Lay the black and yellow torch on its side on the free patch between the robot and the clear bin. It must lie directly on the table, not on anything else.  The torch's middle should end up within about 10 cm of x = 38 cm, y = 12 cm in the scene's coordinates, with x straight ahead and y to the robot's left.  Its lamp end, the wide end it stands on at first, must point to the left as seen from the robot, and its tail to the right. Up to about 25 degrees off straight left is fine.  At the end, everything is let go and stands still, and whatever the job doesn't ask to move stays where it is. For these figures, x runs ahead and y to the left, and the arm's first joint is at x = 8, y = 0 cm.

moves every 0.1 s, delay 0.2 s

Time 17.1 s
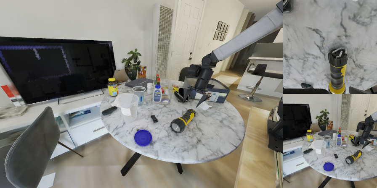C527 R571576362478597489563506422074

R509500490496498495500
R507501492497499496500
R504501494497500498500
R501500497
hold
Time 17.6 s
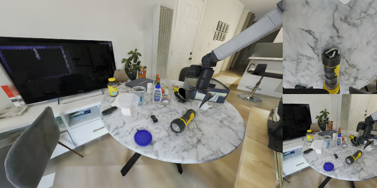C527 R574576359483597485564500423074

hold
hold
hold
hold
hold
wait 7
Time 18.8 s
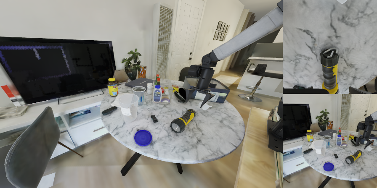C527 R574575359484597485564499423074

hold
hold
hold
hold
hold
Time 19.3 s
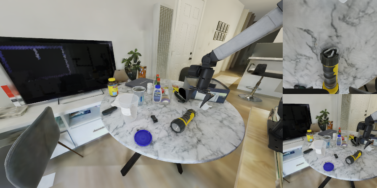C527 R574575359483597485564499423074

done
